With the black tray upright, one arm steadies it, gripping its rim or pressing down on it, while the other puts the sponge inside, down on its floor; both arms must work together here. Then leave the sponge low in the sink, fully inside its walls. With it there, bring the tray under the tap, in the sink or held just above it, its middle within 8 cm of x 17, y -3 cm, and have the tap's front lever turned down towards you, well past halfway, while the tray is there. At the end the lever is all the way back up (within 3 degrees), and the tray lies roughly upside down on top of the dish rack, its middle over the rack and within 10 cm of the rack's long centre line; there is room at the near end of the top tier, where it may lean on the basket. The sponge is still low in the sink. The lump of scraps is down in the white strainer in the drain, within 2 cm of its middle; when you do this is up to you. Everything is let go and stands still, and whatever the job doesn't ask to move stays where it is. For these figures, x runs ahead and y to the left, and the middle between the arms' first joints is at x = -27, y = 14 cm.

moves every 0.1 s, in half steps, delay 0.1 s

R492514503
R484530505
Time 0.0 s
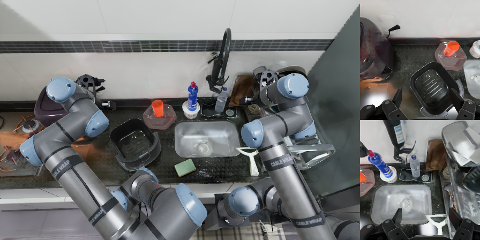C556 R588666389500587549600500501088 L419670383500589545600499502088

R460570509
R439606515499502502500
R420642518495510502500
R404668522491516505500
R395684524484526505488
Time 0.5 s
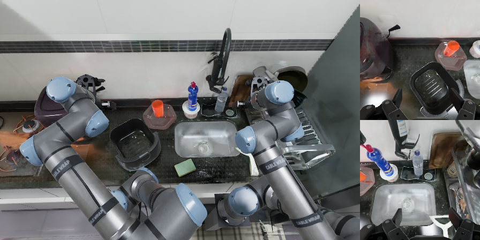C556 R579683391500588547600501498088 L419670383500589545600499502088

R390696524478536509488
R387702525472544511479
R387704525470550512479
R387704525469552514480 L502516492
R387704522467554513482 L502530483498498499500
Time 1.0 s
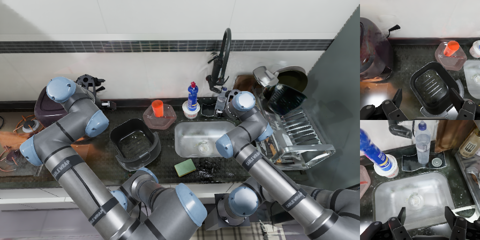C556 R564710395504593536597505478068 L419671383500589545600499502088

R388706523467554513481 L506570461490480497500
R389706521467556513482 L509604440484464497500
R394708521467556513485 L510636420470438492489
R400712522466556515486 L514658409461420488489
R409716522467554513493 L514670402456404481480
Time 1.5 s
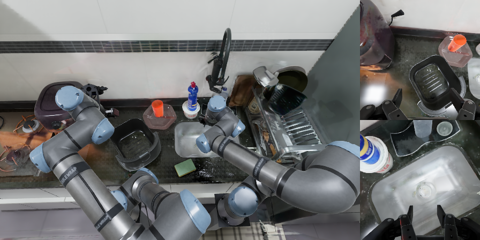C556 R547740399505598518587505450048 L420684375495593537598497520088

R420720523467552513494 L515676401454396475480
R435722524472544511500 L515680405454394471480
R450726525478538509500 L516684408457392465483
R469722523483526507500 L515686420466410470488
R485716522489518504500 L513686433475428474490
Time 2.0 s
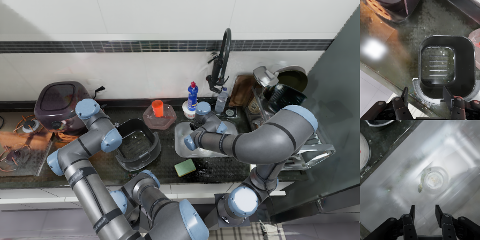C556 R536777403501600502572501430043 L422714360498600510570494572061

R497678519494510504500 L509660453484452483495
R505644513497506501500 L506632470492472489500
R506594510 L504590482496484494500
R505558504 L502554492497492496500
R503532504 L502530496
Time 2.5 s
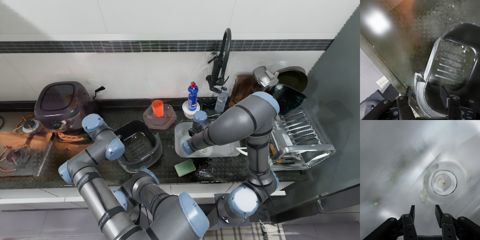C556 R536796405500600500569500428043 L423732355503600505557495582058

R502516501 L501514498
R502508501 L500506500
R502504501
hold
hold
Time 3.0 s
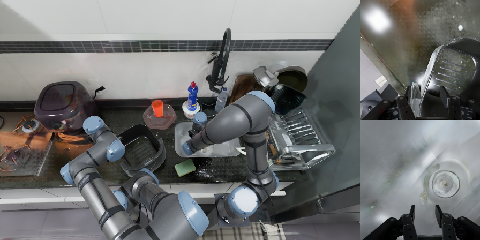C556 R536798405500600500569500428043 L423733355503600504556495583058

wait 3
L512506486
L523510471
L545524444
L562538424
R501516503 L557564430
R502534505 L544588446
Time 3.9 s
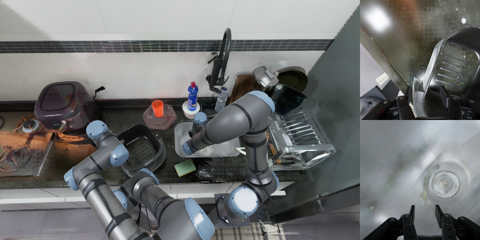C556 R536798405500600500569500428043 L430738347503600504556495582058

R504556506 L527588467
R505574507 L516580481
R505572504 L507554490500498500488
R503566504 L503532495500498500488
R502546501500500500490 L501516498500498500460
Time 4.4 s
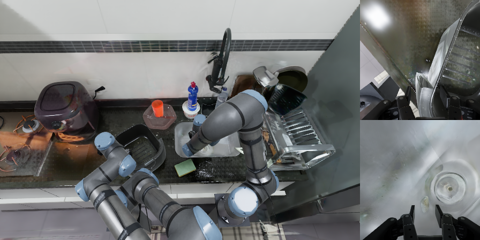C556 R537807406500600500569500428043 L432748344503600504556495583058

R500530500500500500490 L500506500502500501460
R500516500500500500462 L500502500502500501460
R500508500500500500462 L500500500500500500460
R500506500500500500471 L500500500500500500465
R502500496498500499472 L500500500500500500467
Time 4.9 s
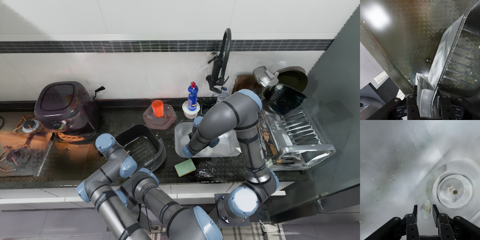C556 R536810407500600501569501428019 L432749344503600504556495583033

R504496495498500499486 L500500500500500500467
R504490493498500499487 L500500500500500500467
R503488495498500499487
R502488496500500500487
R501490498
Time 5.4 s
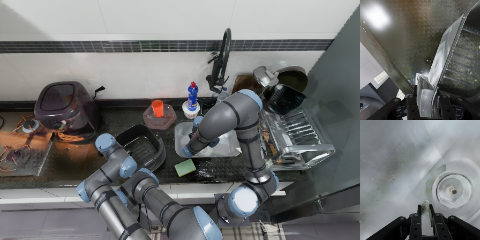C556 R537809406500600500569500428018 L432749344503600504556495583033

R501492498
R500494500
R498494499
R497496501
hold
hold
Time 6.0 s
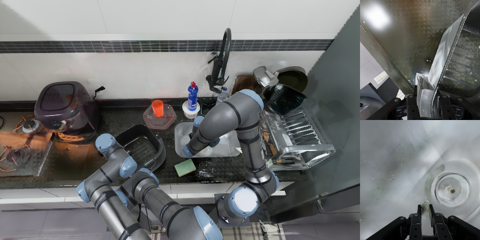C556 R537808406500600500569500428018 L432749344503600504556495583033

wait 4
R503486499 L497490501
R507472499 L496480503500504500490
R538460494 L481474511500518500490
R571454488 L468472520500532500490
R587474487 L448478539500556500490
R592494485 L430486557500578500490
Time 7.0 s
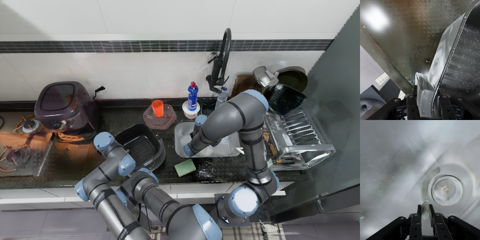C556 R541803405500600500569500428018 L430746345504600504563495578033

R571512488 L421490579502598501490
R548524492 L417494597502612501490
R529522494 L424498614502620501490
R518520495 L434500626500626500490
R511514496498500499519 L454500635500628500490
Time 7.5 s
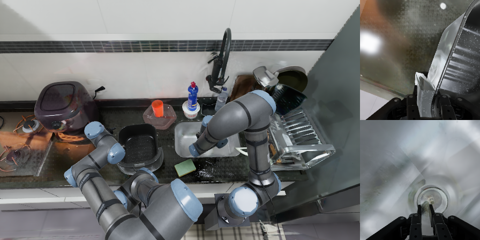C556 R549805404500600501569501428018 L419745358505600502594495534033

R506510496498500499519 L469500641500628500490
R504508495498500499519 L490500642500630500490
R504506497498500499519 L507500644500630500490
R504506497498500499511 L527500640502630501490
R503504499 L545500636502630501490
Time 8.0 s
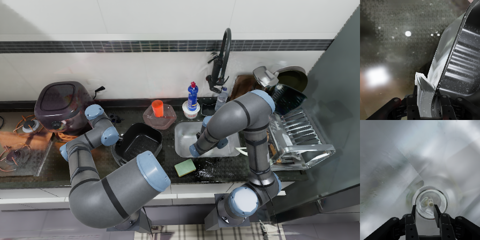C556 R550806404500600500569500428036 L416745379505600498594494467033

L556500621502622501490
L564500605500614500490
L560506583500592500490
L554512562500574500490
L538520541500550500490
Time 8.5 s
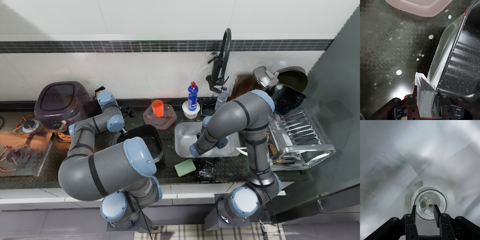C556 R550806404500600500569500428036 L425746395503600495558494419033

L525526526500532500490
L513520515500518500490
L507514508500508500490
L502508505500504500525
L501504503500502500525
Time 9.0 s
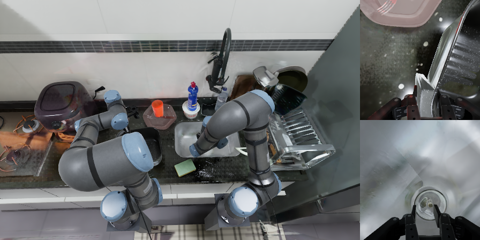C556 R550806404500600500569500428036 L427749398503600495550494413033

L501502503500502500525
L502502501500500500525
L502500501500500500523
L502500501500500500508
hold
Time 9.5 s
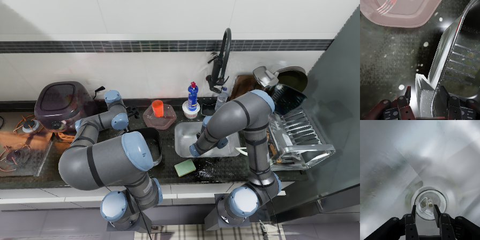C556 R550806404500600500569500428036 L427749398503600495549494413058

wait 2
R497480496 L500498500504500495500
R496462494 L500496500508500488500
R489414481 L502494501519498471500
R483370472 L502492501526496457500
R470332452500506500515 L504492502534496441500
R460308436500512500515 L505490504541496431500
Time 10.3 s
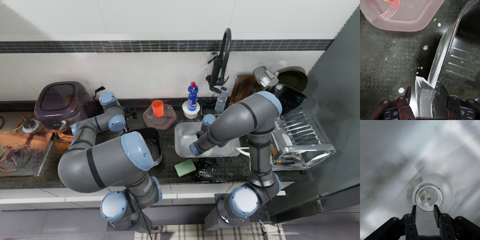C556 R548792401500600500569500427036 L428748398520598504549494413058

R447306409500524500533 L505488504544494424500
R434310390500532500533 L505486504548494421500
R418334362500538500536 L505484504547494423500
R406356342500540500534 L502484505546494425500
R394384325500540500523 L500484504538494436500
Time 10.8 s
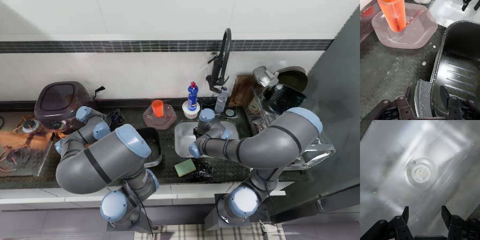C556 R538766387500600500558500418070 L429747398553582524548494413058

R388406316500540500518 L500486504532494449500
R385438312500530500505 L498490504521496466500
R387464313500522500500 L499494502512496479500
R407492345500514500500 L500496500505498489500
R427512377500508500500 L500498500
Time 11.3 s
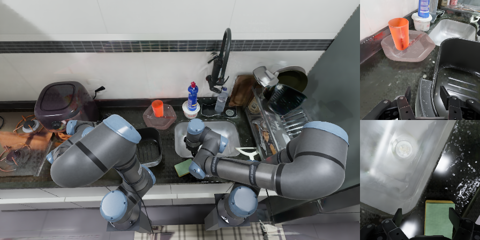C556 R521755359500600500543500410088 L429745399568565534549495413058

R455516420
R474516454
R486510475
R495506488
R498504495
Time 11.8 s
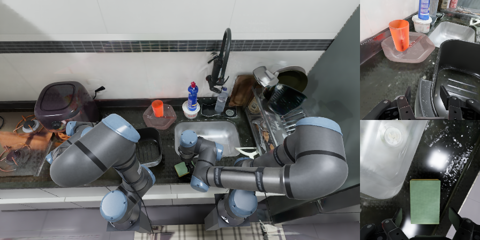C556 R515757350500600500542500409088 L429745399569564535549494413058

hold
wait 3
R505514503
R513530506
R516558508
R520582510498502499500
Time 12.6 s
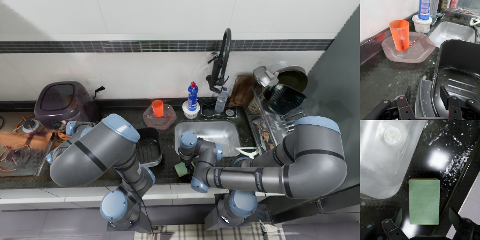C556 R515759350500600500542501409088 L429745399568564535549494413058

R516582508 L500506500
R511574505 L500510500
R507552504500502500492 L500508500500500500488
R504532502500502500492 L501506498500500500488
R502518501500500500465 L504504497500500500460
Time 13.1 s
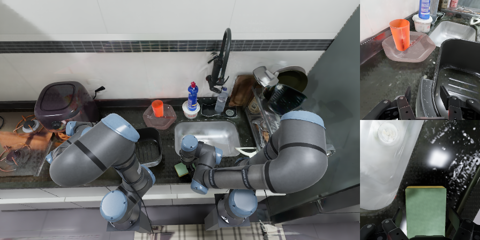C556 R517770350500600500541500409088 L429746399568564535549495413058

R502510501500500500465 L504502497500500500460
R502506501500500500473 L503500499500500500460
R502502501500500500473 L501500498500500500460
R502502501500500500487 L501500498500500500464
R502500501500500500490 L501500498501500498467
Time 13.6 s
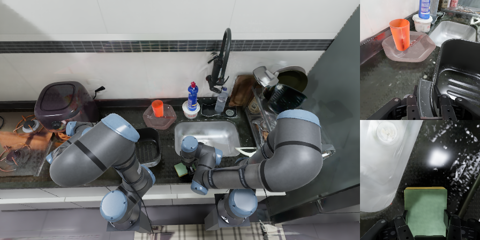C556 R517771351500600500541500409063 L429746399568565535549495413033

R502500501500500500490 L503500499501500498467
R500484500500500500490 L503500499501500498467
R500470500
R500426500
R496384500
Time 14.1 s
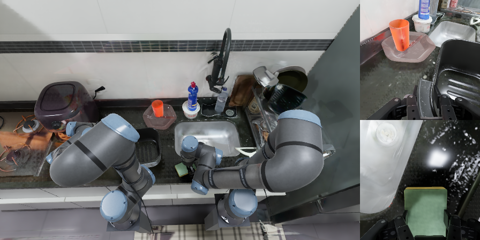C556 R518768350500600500541500409063 L429746399568564535549495413033

R491344505499498502490
R488316507499494502490
R466318528499480502490
R446326547500468500490
R412356575502454501490
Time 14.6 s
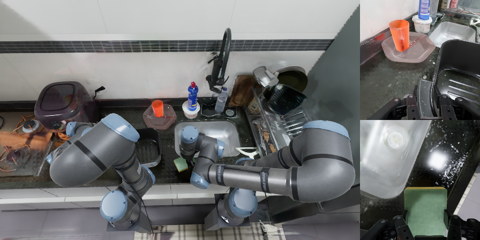C556 R515746353500600500545499411063 L429746399569564535549495413033

R385382597502444501490
R370412610502444501490 L501488498
R365432616500446500490 L503476499
R384450599500460500490 L518474500
R407464581500472500490 L530472502
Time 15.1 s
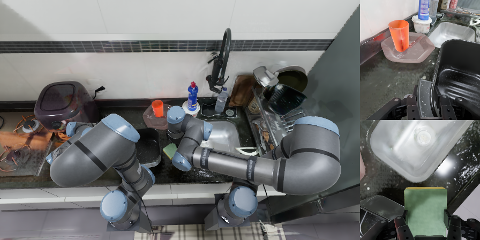C556 R496730369500600500569500428063 L430744399569564535549494413033

R438476554500484500490 L569478500
R462486532500492500490 L602484501
R479490516 L643490499
R488494507 L674492499
R494496504 L677494498
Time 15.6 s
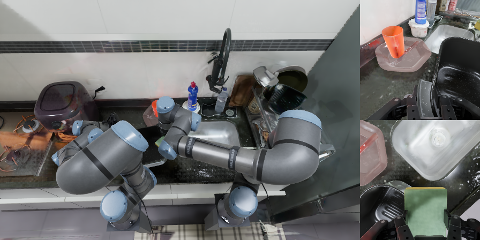C556 R490728374500600500573500431063 L443742399569564535549494413033

R495496502 L671494497
R497498501 L637500498
L606504498
L569514500
L542522501
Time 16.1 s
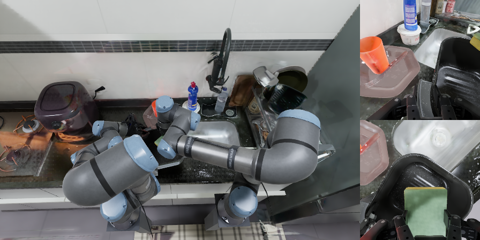C556 R490728374500600500573500431063 L465743398568564535549494413033

L524520501
L513516502
L506508501
L502504501
hold
